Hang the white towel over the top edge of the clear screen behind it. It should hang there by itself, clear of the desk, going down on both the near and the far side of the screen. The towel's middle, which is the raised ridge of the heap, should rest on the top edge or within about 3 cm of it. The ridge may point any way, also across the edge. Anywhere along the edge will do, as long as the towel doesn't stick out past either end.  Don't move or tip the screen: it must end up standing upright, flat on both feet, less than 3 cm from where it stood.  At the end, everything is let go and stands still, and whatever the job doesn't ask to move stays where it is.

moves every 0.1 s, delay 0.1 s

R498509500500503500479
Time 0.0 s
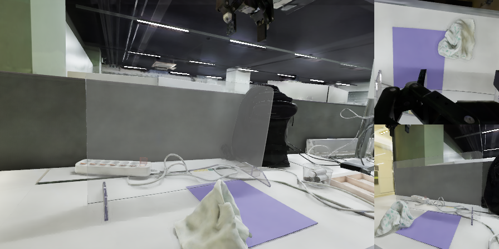C506 R531466356510599492413505452089e581394255

R496517499501507500479
R493531499502512501482
R490541499503516502491
R490537498502515502500
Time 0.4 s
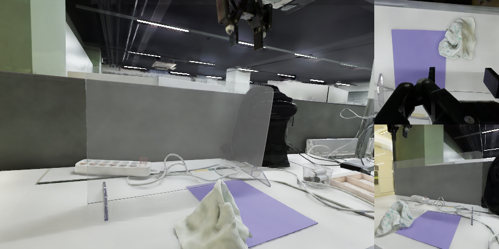C506 R530471356510599492410506458068e581394256

R490539497502516502500
R489540497503518502500
R490538498503517502500
R490541498503518502500
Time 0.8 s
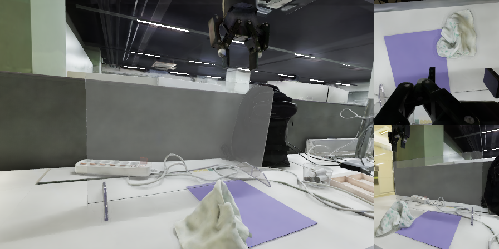C506 R528483355508599493404506472067e580394256

R490543498503519503500
R491540498503518503500
R491542498503520503500
R491543498503521502500
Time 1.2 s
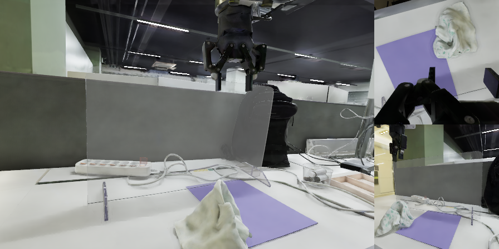C506 R525496354506600494401505489067e578394258

R492535499502518502500
R493536499502519502500
R493539500503522503500
R493544500503520503500
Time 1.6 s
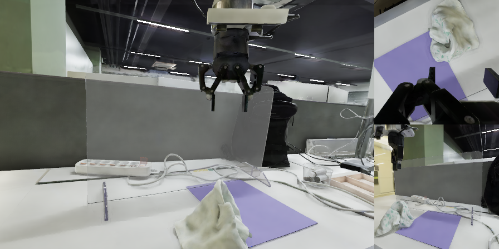C506 R523507354504600496400504507067e576394261

R494548499502516502500
R494549499501513501500
R495546500501511501500
R496541501501510501500
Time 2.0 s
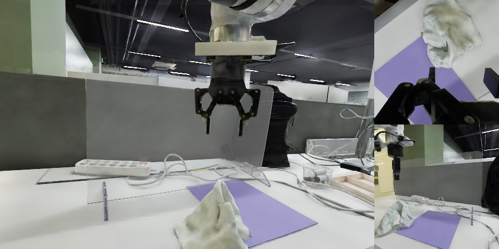C506 R521521353502600498403502523067e573394267

R497535502501509501500
R499528503501508501500
R499523503502506501500
R500518503502505500500
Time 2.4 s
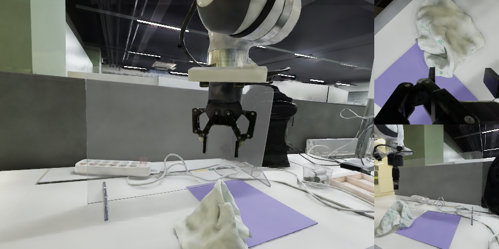C506 R520532353501600498405501530067e569394274

R500515502502504500500
R501512502502504500500
R502511503502503500500
R502510503502503499500
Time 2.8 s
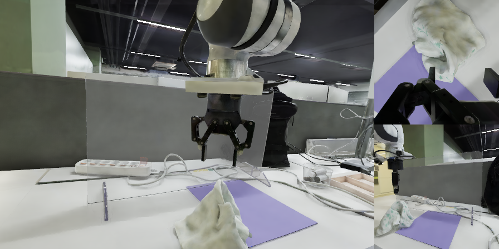C506 R519536353499600498406500534067e568395278

R502510503501503499500
R502509502
R502506502
R502503503
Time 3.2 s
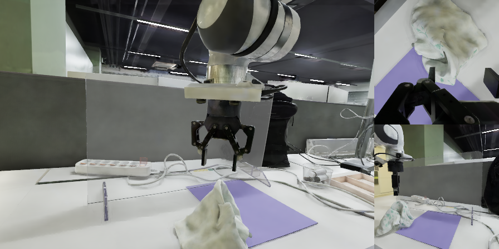C506 R520539353500600498407500536067e567395280

R501501503
R501500503
R501500503
R501500502
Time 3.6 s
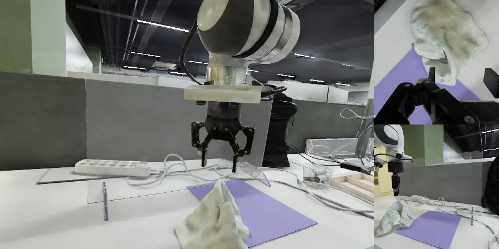C506 R520539353500600498407500536067e567395281

hold
hold
hold
hold
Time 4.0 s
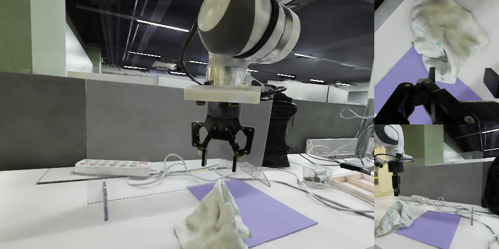C506 R520539354500600499407500537067e567395281

R500511500
R500521500
R501521499
R500524499
R500522500
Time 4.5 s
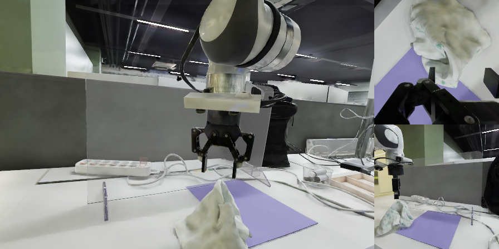C506 R520544353500600500407500536067e566396284

R499518501
R500516501
R500514501
R500512502
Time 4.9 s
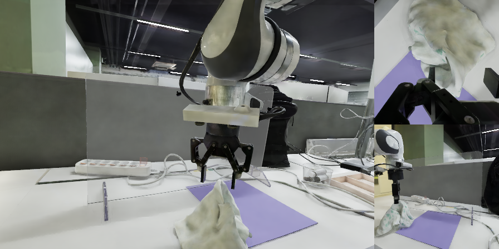C506 R520549353500600499407500536067e564398290

R501509502
R501508503
R501508504
R502509504
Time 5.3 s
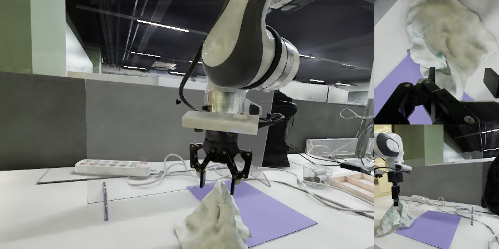C506 R520552352500600499407500536067e563399293

R502508504
R502506504500501500493
R502503504500501500493
R501501505500501500495
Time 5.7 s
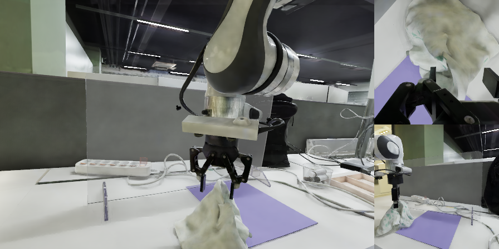C506 R520554352500600499407500537063e563400295

R502500505
R502500505
R501500504
R499500503
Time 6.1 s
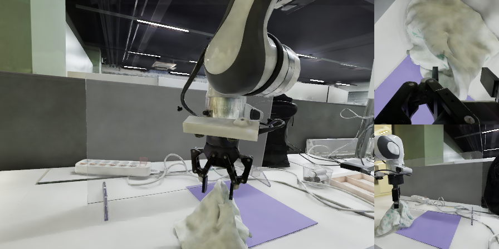C506 R520554353500600499407500538060e563400295

R498500501
R498500500
hold
R499500499500499499491
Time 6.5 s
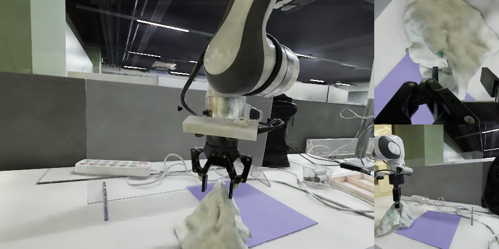C506 R520554354500600500407500538060e563400295

R500500499500499499491
R501500499500500499494
hold
hold
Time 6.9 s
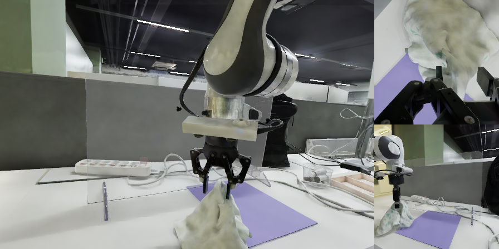C506 R520555354500600500407500536051e563400295

hold
hold
hold
hold
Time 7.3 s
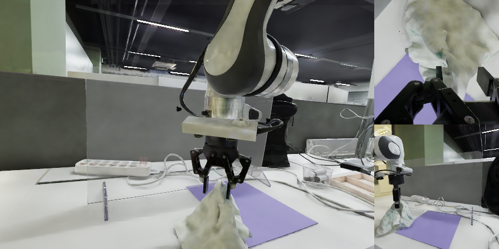C506 R520555354500600500407500537051e563400295

hold
R500500500500500500460
R500499500500500500460
R500499500500500500460
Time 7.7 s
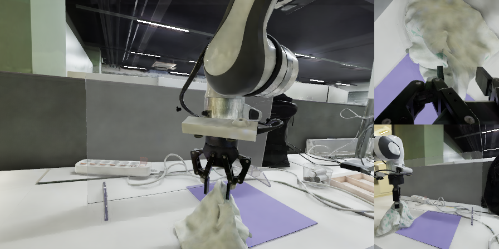C506 R520555353500600500407501537044e563400295

R500499500500500500461
R500499500500500500466
R500499500500500500466
R500499500500500500466
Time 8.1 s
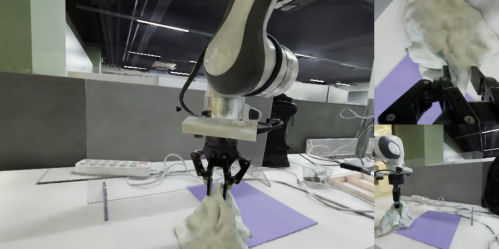C506 R520555353501600500407501537034e563400295

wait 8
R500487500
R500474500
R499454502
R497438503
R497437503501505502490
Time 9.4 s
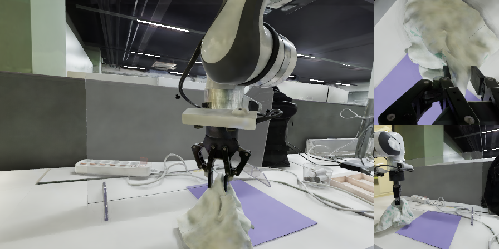C506 R520548354502600499408502538033e564398290

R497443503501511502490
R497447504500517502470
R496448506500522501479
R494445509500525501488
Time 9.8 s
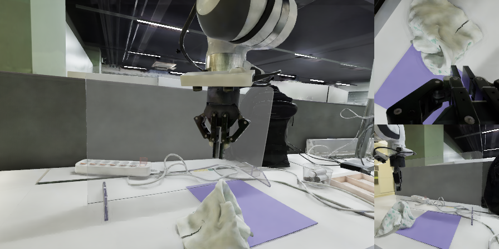C506 R520530357501600500413501548010e569394276

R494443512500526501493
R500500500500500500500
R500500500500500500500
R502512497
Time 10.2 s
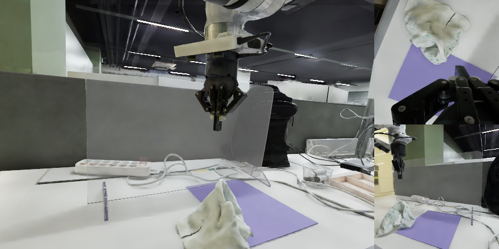C506 R518517359502600501421501562000e572394268

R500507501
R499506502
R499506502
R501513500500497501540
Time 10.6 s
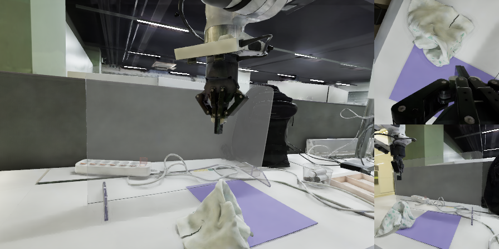C506 R519518358502600500421502561000e571394269

R502520499500493501540
R504532497500487502540
R506540497500482503540
R505534498500486503540
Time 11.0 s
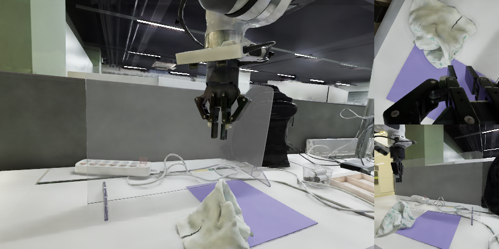C506 R519522357502600500417502555025e571394270

R504533499500489502538
R503530501501492502530
R503529502501493502521
R503527502501494502513
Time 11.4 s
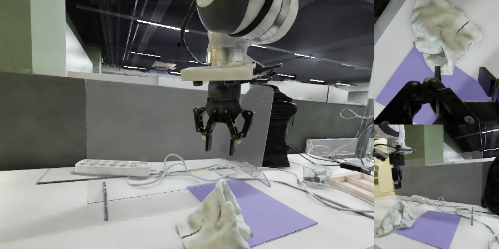C506 R520531355501600499412502547059e569394275

R503522502501495502500
R503519503501496501500
R503516504502496501500
R504515504502497501500
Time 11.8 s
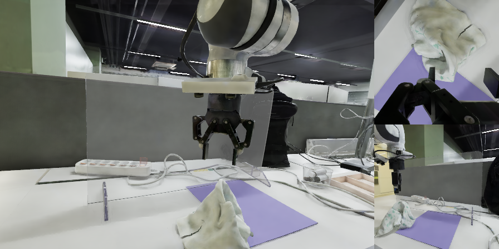C506 R520536355500600498410501544068e568395279

R504516504502497501500
R504516504501496501500
R504515504501496501500
R504512505501497501500
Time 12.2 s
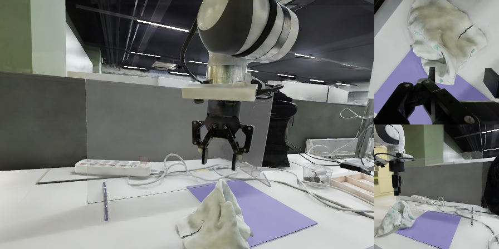C506 R520539354500600499410501543068e567395281

R504509505502498501500
R504507505502498501500
R504505505502498500500
R505505504
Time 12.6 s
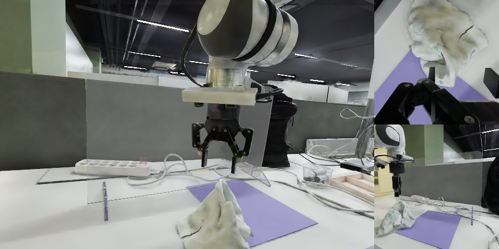C506 R520540355500600498409500542068e567396283

R505505504
R504505503
R503504502
R501502501
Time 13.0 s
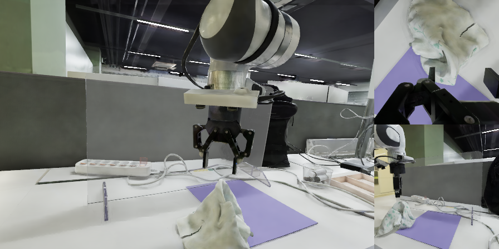C506 R521541355500600500409500541068e567396283

hold
hold
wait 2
R500509499
R500517498500499500500
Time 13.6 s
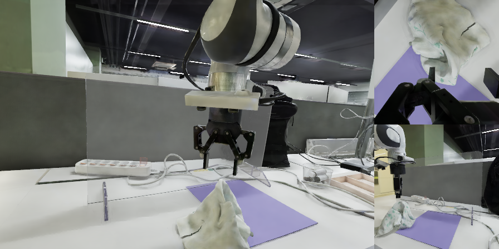C506 R521542356500600500409500541068e566396284

R500517498
R500520498
R500520499
R500516500
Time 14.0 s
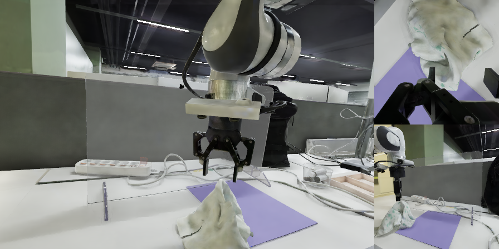C506 R521546355500600500408500539068e565397288

R500515499
R499513500
R499512500
R499509500
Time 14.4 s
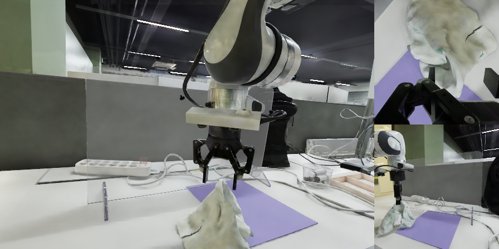C506 R521550355500600500408500538068e564398292

R499509500
R499509500
R498510500
R498508500
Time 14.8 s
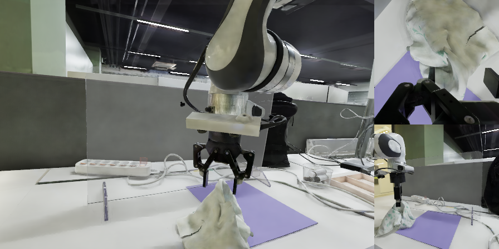C506 R522553355500600500408500538068e564399294

R498506500499502500493
R498503501499502500493
R497501502500502500495
R497500502
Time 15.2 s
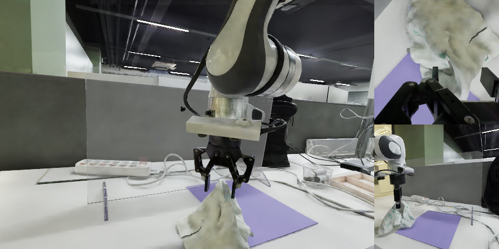C506 R522555354500600500408500538060e563400295

R497500502
R498500502
R498500502
R498501501
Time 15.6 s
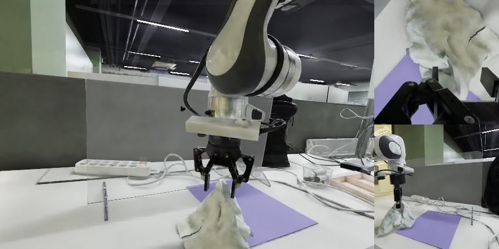C506 R522554355499600500408500539060e563400296

hold
hold
R499500499499500500491
R499500499500500500491
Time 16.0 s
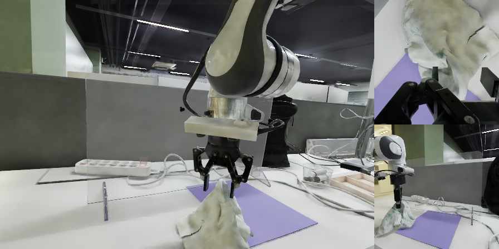C506 R521555355500600500408500540059e563400296

R500499499500500500494
hold
hold
hold
